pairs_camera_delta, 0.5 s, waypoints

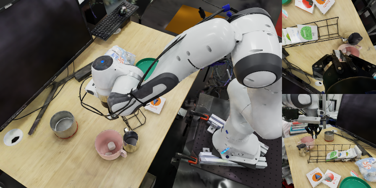R -126 95 1006, 0 57 82, 36 76 -54, 23. Camera 1030, 1 -58 -82

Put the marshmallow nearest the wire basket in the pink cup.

position x=-26 y=+76 z=-46 rotation rx=-0.2 ry=-0.4 rz=-0.2 grip=-1
